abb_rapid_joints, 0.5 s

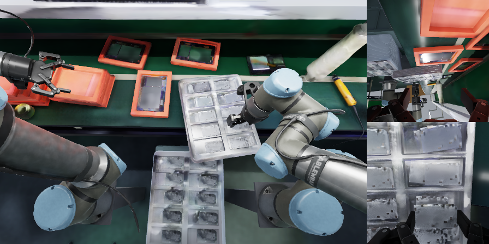R joints -44 -75 -143 -51 92 37, 303 -223 76, 2 4 -100, 16 -99 -4, 73. L joints -39 -96 -109 -114 54 -20, 416 410 211, 8 -83 -55, 99 2 11, 88. Camera 64 5 751, 34 1 -94, 1 -100 0
T_ROB_R: MoveAbsJ [-43.8,-74.7,-142.9,-50.5,92.4,36.8], vmax, fine, tool0;
T_ROB_R: g_MoveTo 73.5;
T_ROB_L: MoveAbsJ [-39.4,-95.5,-108.9,-114.1,54.4,-20.3], vmax, fine, tool0;
T_ROB_L: g_MoveTo 87.6;

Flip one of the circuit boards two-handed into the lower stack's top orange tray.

T_ROB_R: g_MoveTo 66.9;
T_ROB_L: MoveAbsJ [-39.0,-98.7,-108.5,-116.5,53.3,-24.4], vmax, fine, tool0;
